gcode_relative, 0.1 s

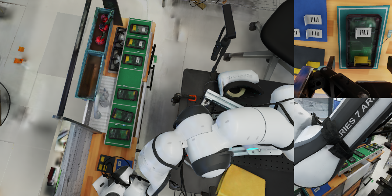R 606 386 47, 17 2 -99, -13 99 0, 87. Camera 455 201 1291, 5 -24 -97, -98 -19 0

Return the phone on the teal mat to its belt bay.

G91 G1 X0.2 Y0.3 Z0.2 A0.0 B0.0 C0.0 S87.2
